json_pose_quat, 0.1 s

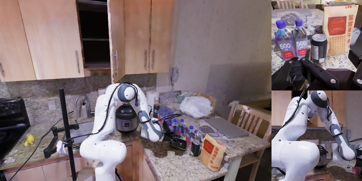R 596 -168 154, 70 -67 -25, -69 -72 0, 85. Camera -264 -537 836, 66 69 -29, 73 -69 0
{"arm": {"position": [0.596, -0.168, 0.154], "rotation": [0.230, 0.734, -0.295, 0.567], "gripper": 0.085}}

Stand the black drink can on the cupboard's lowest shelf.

{"arm": {"position": [0.603, -0.153, 0.153], "rotation": [0.216, 0.747, -0.287, 0.560]}}
